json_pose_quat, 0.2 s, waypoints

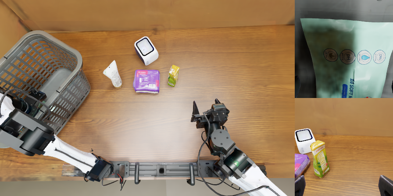R 247 -169 197, 98 9 -17, 9 -100 0, 84. L 255 592 54, 5 -2 -100, -46 -89 0, 100. Camera 28 35 899, 33 3 -94, -1 -100 -4
{"right": {"position": [0.247, -0.169, 0.197], "rotation": [0.028, -0.765, -0.037, -0.643], "gripper": 0.084}, "left": {"position": [0.255, 0.592, 0.054], "rotation": [0.006, 0.972, -0.235, 0.028], "gripper": 0.100}}

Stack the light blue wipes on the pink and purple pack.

{"right": {"position": [0.247, -0.169, 0.198], "rotation": [0.029, -0.766, -0.038, -0.641], "gripper": 0.085}, "left": {"position": [0.252, 0.587, 0.045], "rotation": [0.014, 0.971, -0.238, 0.023], "gripper": 0.096}}
